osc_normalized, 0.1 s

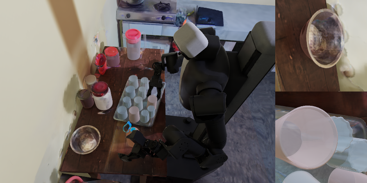R 234 -68 47, 6 50 -86, 99 -12 0, 36. L 377 331 177, 77 -23 -60, -28 -96 1, 92. Camera 243 688 1150, 8 -59 -80, -99 -13 0

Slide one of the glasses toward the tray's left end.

[0.002, -0.086, 0.068, 0.002, 0.006, 0.003, 0.21, 0.000, 0.000, 0.000, 0.000, 0.000, 0.000, -1.00]
